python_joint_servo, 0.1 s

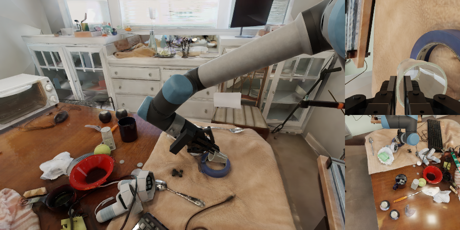R joints -179 -51 81 -68 -111 -106, 487 49 91, -73 -37 -58, 52 26 -82, 7. Camera 370 510 511, 46 -72 -52, -85 -53 -1
arm.servo_j([-3.133, -0.887, 1.418, -1.195, -1.943, -1.845])
arm.gripper.move(0.007)

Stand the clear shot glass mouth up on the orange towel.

arm.servo_j([-3.133, -0.990, 1.417, -1.092, -1.943, -1.845])
arm.gripper.move(0.000)
